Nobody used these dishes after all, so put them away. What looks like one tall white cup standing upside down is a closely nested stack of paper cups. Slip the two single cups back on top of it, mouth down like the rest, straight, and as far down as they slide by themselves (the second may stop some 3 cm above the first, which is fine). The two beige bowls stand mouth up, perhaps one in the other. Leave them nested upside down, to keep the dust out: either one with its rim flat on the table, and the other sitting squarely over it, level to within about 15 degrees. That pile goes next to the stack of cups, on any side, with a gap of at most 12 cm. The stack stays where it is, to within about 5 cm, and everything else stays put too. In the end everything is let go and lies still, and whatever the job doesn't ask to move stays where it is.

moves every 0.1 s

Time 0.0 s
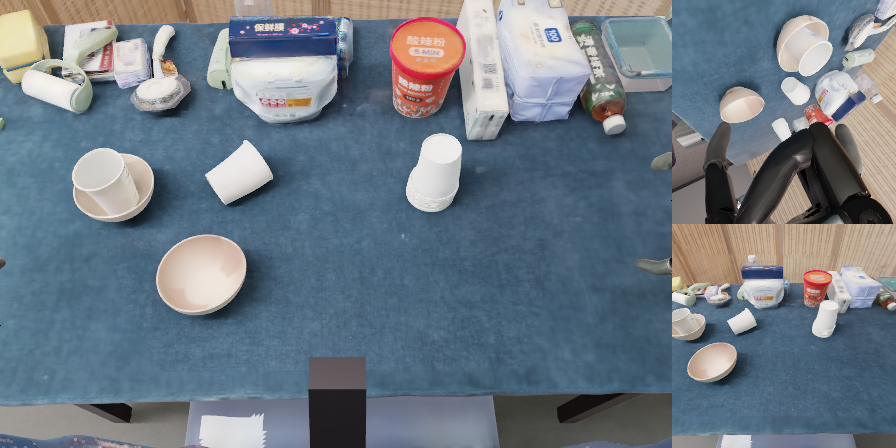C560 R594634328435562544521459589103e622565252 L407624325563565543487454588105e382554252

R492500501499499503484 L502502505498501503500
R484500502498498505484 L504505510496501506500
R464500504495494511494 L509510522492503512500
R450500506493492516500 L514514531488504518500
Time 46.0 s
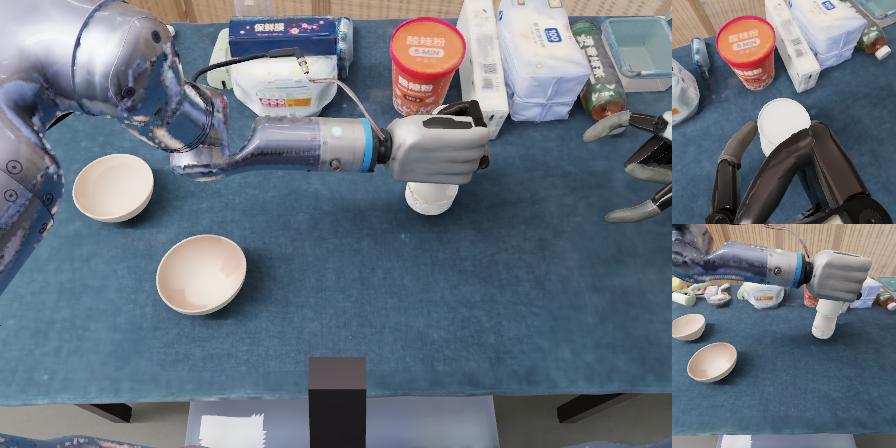C560 R579627337403524500500500600095e619547271 L537630358521572566593506464052e467556311

hold
hold
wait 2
L501503500
L501506500
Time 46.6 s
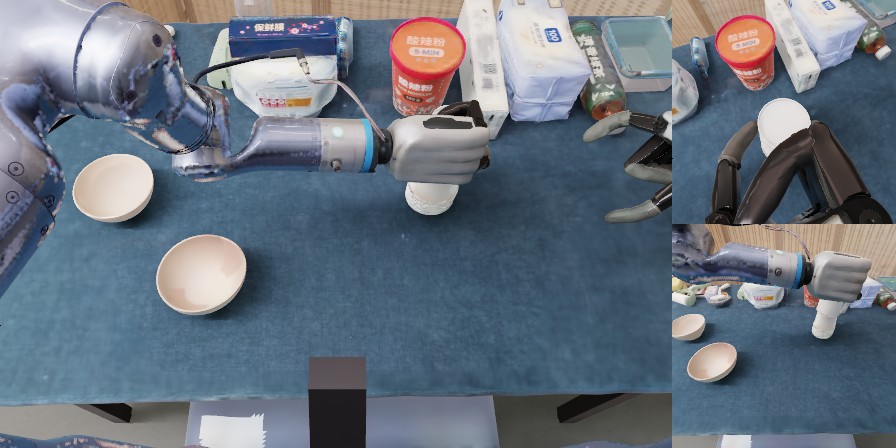C560 R579627337403524500500500600095e619547271 L537631358521572566593506464052e467557311

L501506500
L501506500
L501506500
L501507500
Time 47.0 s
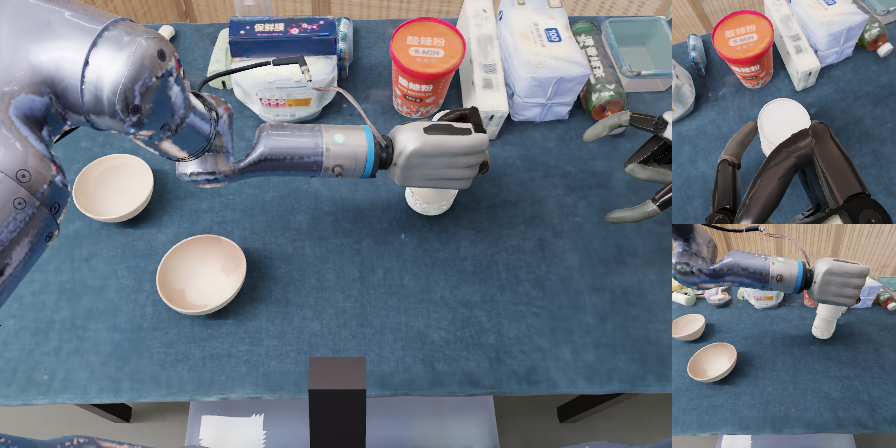C560 R579627337403524500500500600095e619547271 L538633358521572566593506464052e467560311

L501507500
L500507500
L500507500
L500507500
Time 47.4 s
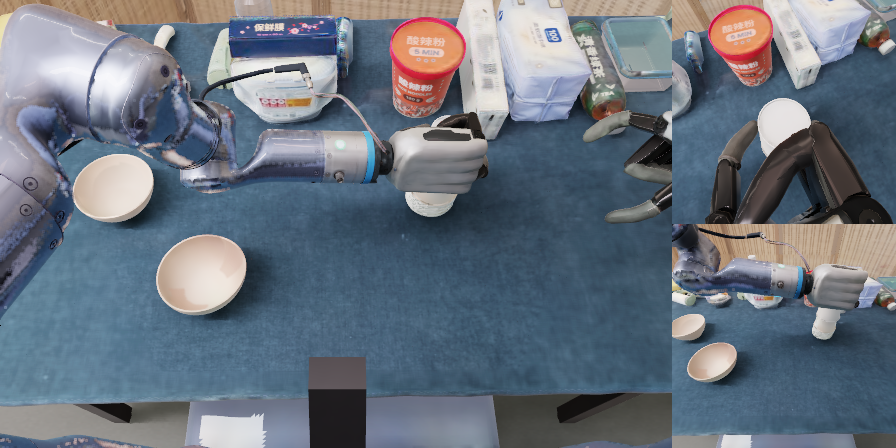C560 R579627337403524500500500600095e619547271 L538635358521572566593505464052e466562311

L499508500
L499506500
L500505500
L500506499
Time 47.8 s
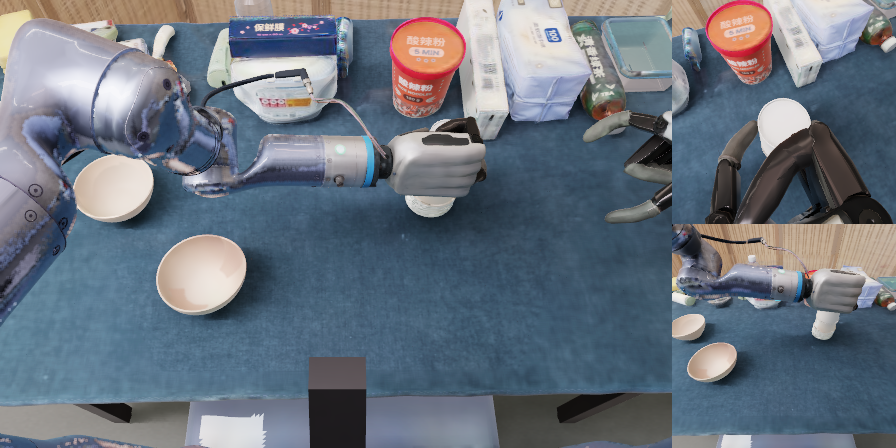C560 R579627337403524500500500600095e619547271 L538638358521572566593505464052e466565310

L499505499
L499502499
hold
hold
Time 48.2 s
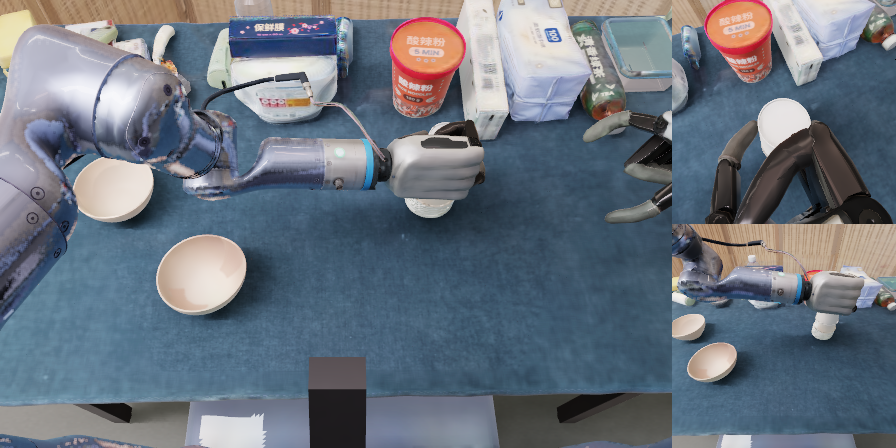C560 R579627337403524500500500600095e619547271 L538639358521572566593505464052e466566310

R500500500500500500506 L500500500501500500535
R500500500500500500506 L500500500501500500535
R500500500500500500505 L500501500500500500520
L500501500500500500505
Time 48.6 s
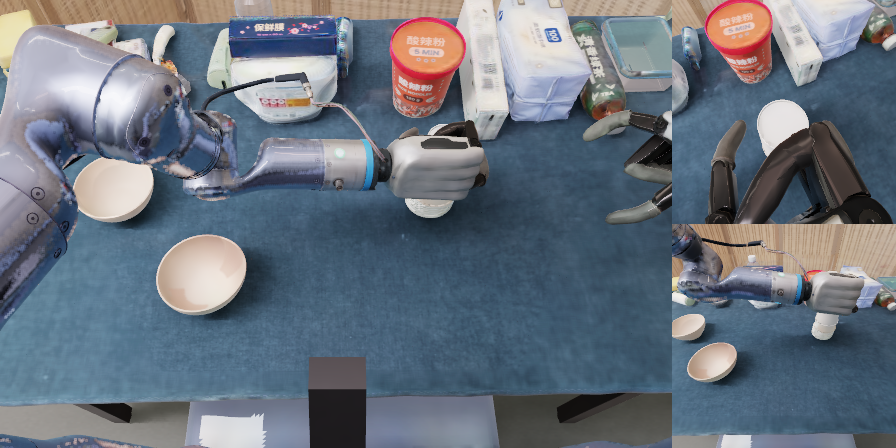C560 R579627337403524500500500600098e619547271 L538639358521572566593506464076e466565310

hold
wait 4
L499492497
L498485494
R494501500502499501500 L497474491498500500500
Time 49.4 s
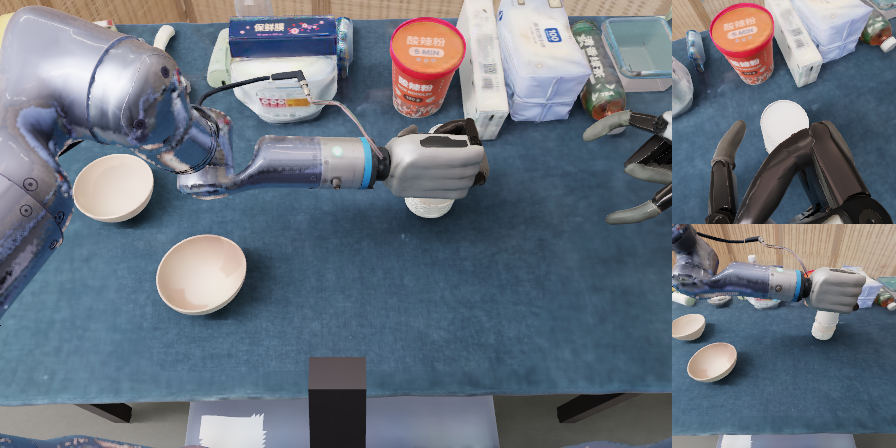C560 R578627337403524500500499600098e619548271 L537635356521572566593506464077e466561311

R487501500504499501500 L495469489
R470500500508499503500 L484474496491497503500
R458499500512499506500 L473484502483494507500
R445499500515498508500 L462488511480492512500
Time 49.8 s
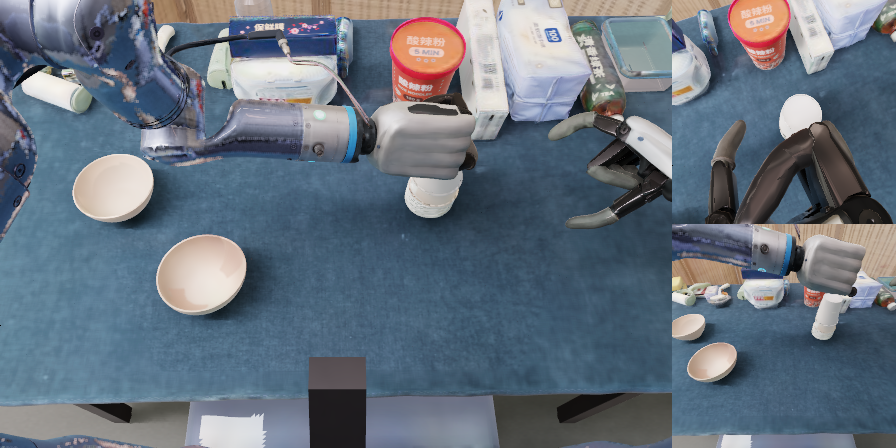C560 R565627337402521500497485599098e619558271 L529628355512584552595506468077e465545311

R441499500517498508500 L457489513477492513500
R437498500517498510500 L453491512477492514500
R438499500517498509500 L452493510478492514500
R440499500517498508500 L452502497478492514500
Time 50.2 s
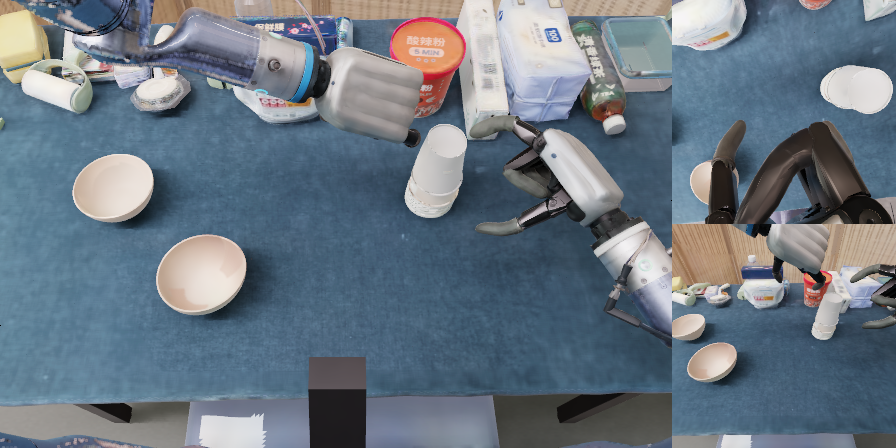C560 R541628336401510501497461592098e612581271 L510626356490598516596513477077e462533309

R441498500517498508500 L452510486478492513500
R451498500514498507500 L457522469480493512500
R459498499511498505500 L460528462482494510500
R474499500508499503500 L461533453480494510500e493505504
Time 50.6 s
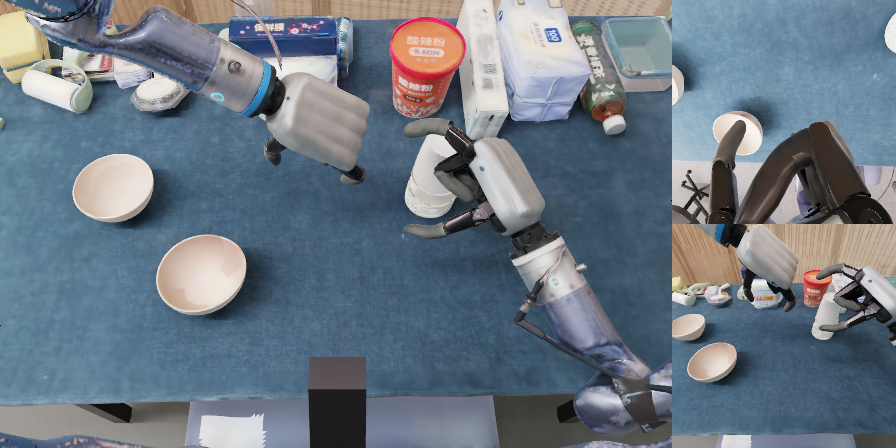C560 R523628336400502500499445584098e600597273 L492636343474596486596523481077e461533309

R482499500505499502500 L461534453481494510500e492509505
R493499501 L463532454482493509500
R497499500 L463532454481493509500
L468528462484495507500
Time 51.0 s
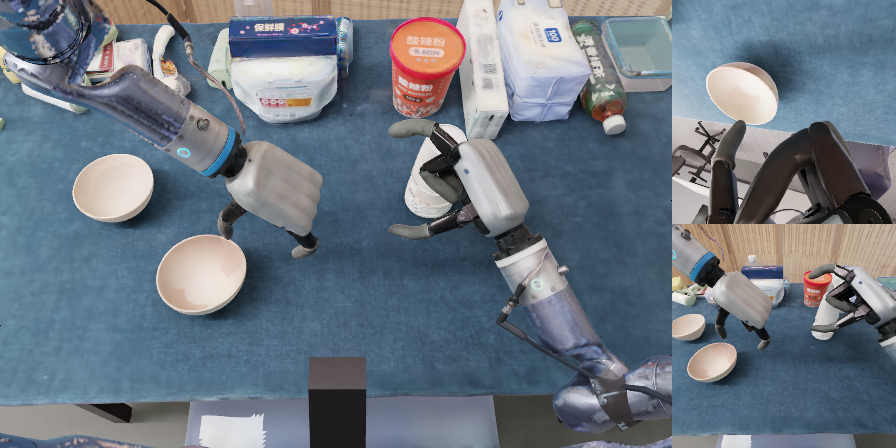C560 R520628336400501499499443582098e596600273 L477649325466584459594530483077e459538312

L476523471488497506500
L486517485494498503500
L492514493
L497507499
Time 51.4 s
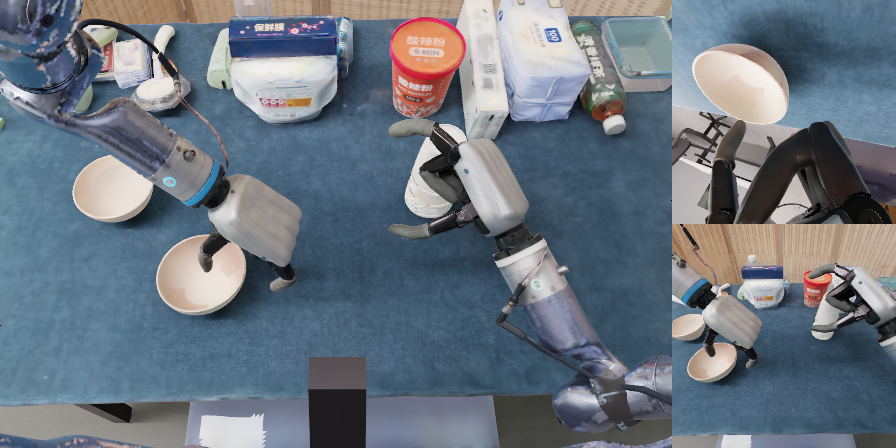C560 R520628336400501499499443582098e596600273 L472655319463580452593532483077e457544313

hold
hold
hold
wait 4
L501503499499500500460
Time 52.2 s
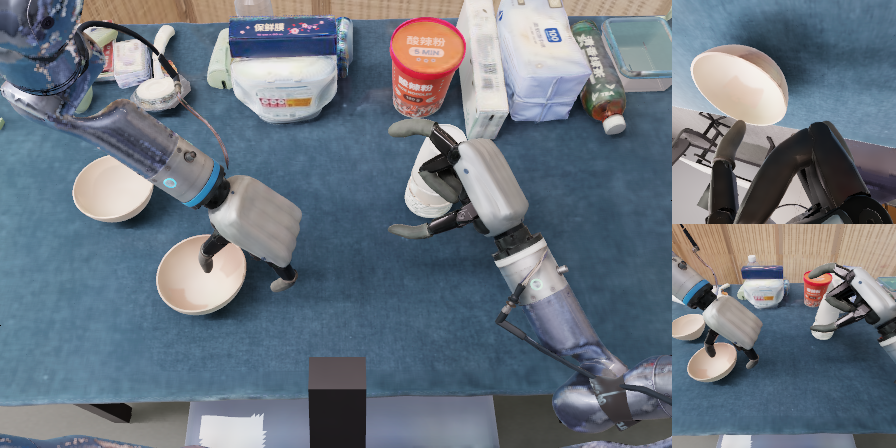C560 R520627336400501499499443582098e596600273 L472656319464580451593532483068e457545313

L501505499499499500460
L500507499499499500482
L500507499
L500506499
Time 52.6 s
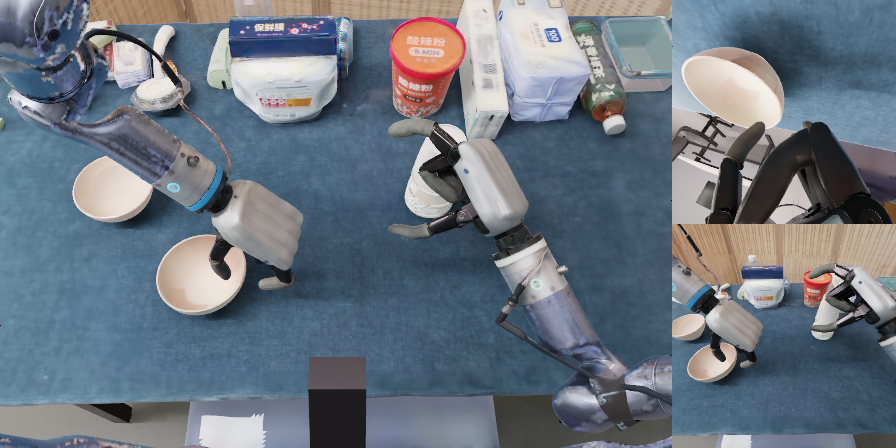C560 R520627336400501499499443582098e596600273 L472658319464579450593532484038e456547313

L499506500
L498506501
L497507501
L498507500
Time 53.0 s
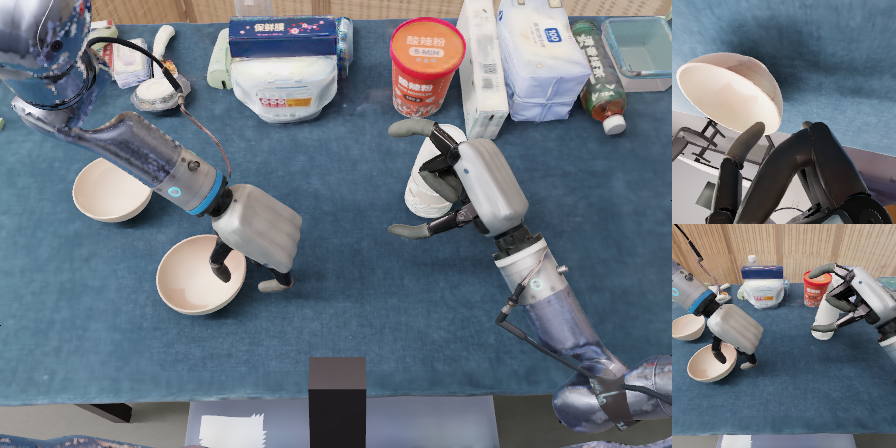C560 R520627336400501499499443582098e596600273 L472660319464579450593532484038e456549314

L497507500
L498507500
L497507501
L497507501
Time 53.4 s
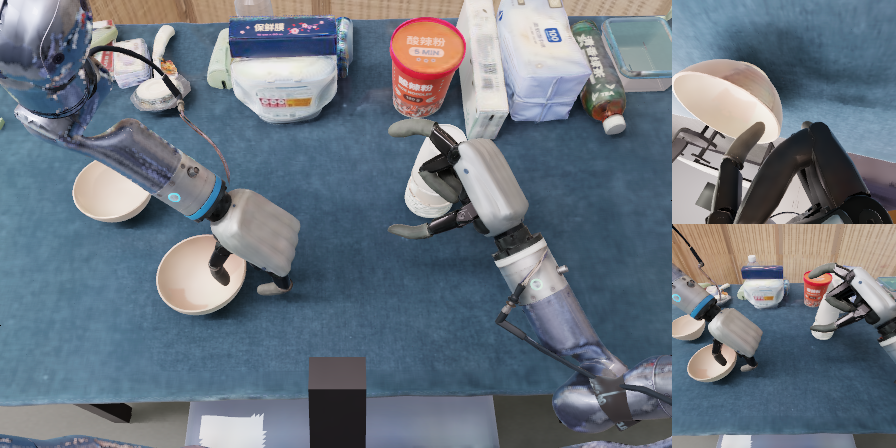C560 R520627336400501499499442582098e596600273 L471663319464579450593532484038e455551314

L497507501
L497507500
L498505500
L499502500
